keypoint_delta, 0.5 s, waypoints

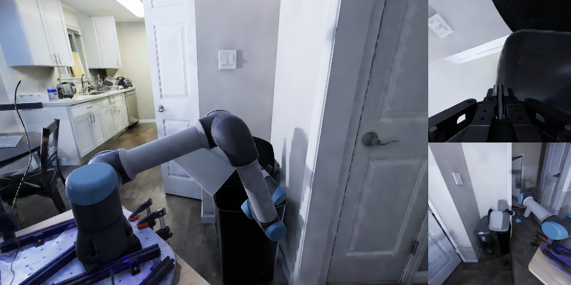R 121 406 984, -51 -38 77, -46 88 12, 4. Camera 1262, -1 33 95, 100 2 0

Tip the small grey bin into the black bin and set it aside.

R336423471503529516514524515
